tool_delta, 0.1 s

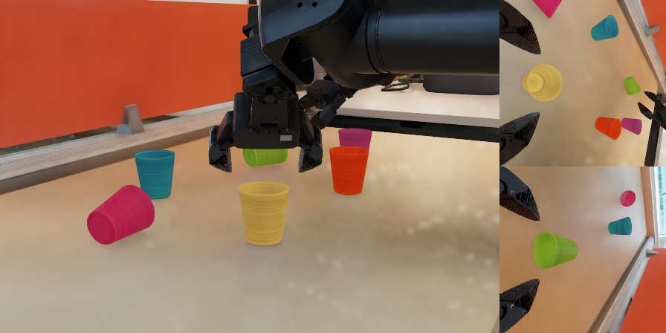R 87 253 1390, -68 59 -43, -53 0 85, 92. L 21 208 838, 1 66 75, 100 0 -2, 92. Camera 321, 0 23 97, 100 1 0

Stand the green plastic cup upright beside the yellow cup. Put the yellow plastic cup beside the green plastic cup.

R495501518500500500500 L497499518500500500500
